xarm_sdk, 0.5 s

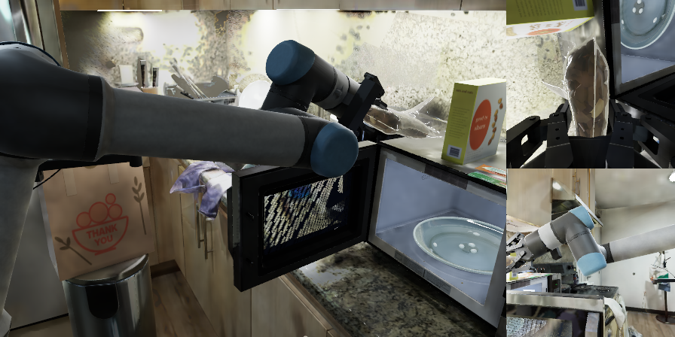R 755 310 367, 83 32 -46, -49 3 -87, 41. Camera 262 -442 580, 27 89 -36, 96 -29 0
arm.set_servo_cartesian([755.1, 310.2, 366.6, -117.9, 10.6, -74.4])
arm.set_gripper_position(410)

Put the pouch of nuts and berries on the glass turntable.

arm.set_servo_cartesian([720.4, 299.5, 368.3, -117.8, 10.6, -74.4])
arm.set_gripper_position(19)
